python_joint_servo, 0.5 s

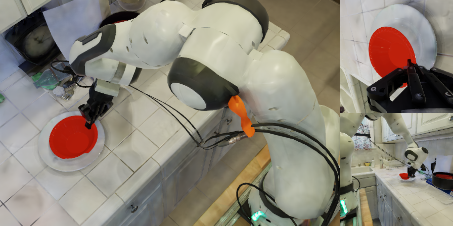R joints 23 30 -14 -117 65 132 141, 560 202 56, -1 60 -80, -1 -80 -60, 3. Camera 14 410 1077, 33 -35 -87, -73 -69 0
arm.servo_j([0.397, 0.531, -0.245, -2.049, 1.142, 2.302, 2.466])
arm.gripper.move(0.003)

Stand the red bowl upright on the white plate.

arm.servo_j([0.373, 0.563, -0.216, -2.017, 1.178, 2.327, 2.420])
arm.gripper.move(0.000)
